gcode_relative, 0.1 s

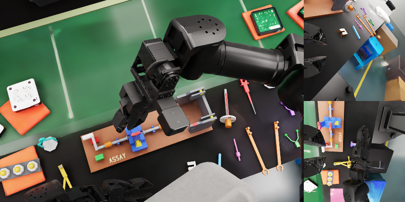R 337 47 344, -21 42 -88, -6 90 44, 21. L 180 36 51, -15 -82 -55, -75 46 -48, 26. Camera 153 38 1142, 28 -9 -96, -32 -95 0

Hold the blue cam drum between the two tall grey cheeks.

T1 G91 G1 X0.0 Y0.0 Z0.0 A0.0 B0.0 C0.0 S22.1
T2 G91 G1 X-8.1 Y3.8 Z-4.1 A4.4 B-1.3 C-7.0 S25.7
